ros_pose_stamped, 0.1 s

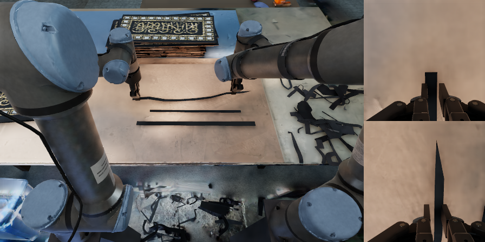R 557 -211 46, -1 -1 -100, -99 -11 1, 16. L 510 230 45, -1 0 -100, 99 11 0, 16. Camera -113 -2 762, 57 3 -82, 3 -100 -1
right_pose: {position: {x: 0.5571, y: -0.2106, z: 0.0464}, orientation: {x: 0.745, y: -0.667, z: 0.000, w: 0.004}}
right_gripper: {position: 0.0161}
left_pose: {position: {x: 0.5101, y: 0.2303, z: 0.0451}, orientation: {x: -0.668, y: -0.744, z: 0.001, w: 0.003}}
left_gripper: {position: 0.0164}

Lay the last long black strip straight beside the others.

right_pose: {position: {x: 0.5492, y: -0.2196, z: 0.0465}, orientation: {x: 0.737, y: -0.676, z: 0.003, w: 0.001}}
right_gripper: {position: 0.0000}
left_pose: {position: {x: 0.5144, y: 0.2242, z: 0.0459}, orientation: {x: -0.677, y: -0.736, z: 0.000, w: 0.002}}
left_gripper: {position: 0.0003}
